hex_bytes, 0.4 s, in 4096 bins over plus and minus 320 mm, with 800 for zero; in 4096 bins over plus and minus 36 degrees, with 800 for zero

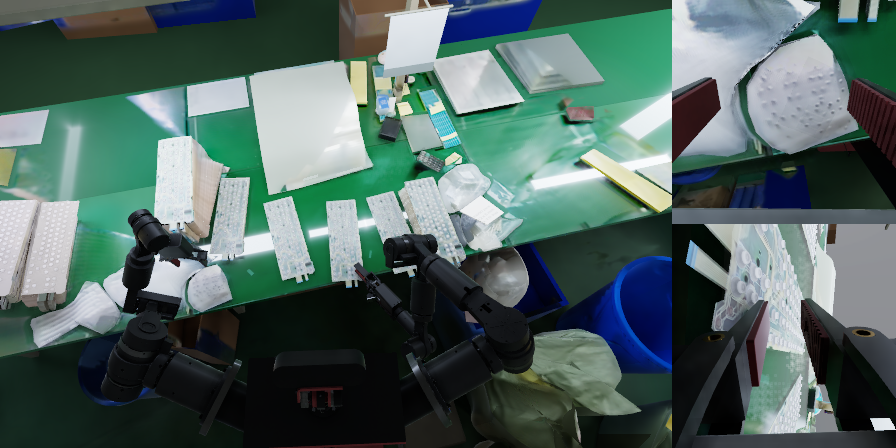R 74 1282 465, -56 28 78, -16 -96 23, 24. L -508 1192 453, 1 100 3, 100 -2 1, 86. Camera 1312, -1 89 45, 100 1 0

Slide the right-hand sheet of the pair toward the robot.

8268007976D68017F8B2E800800800800800800000
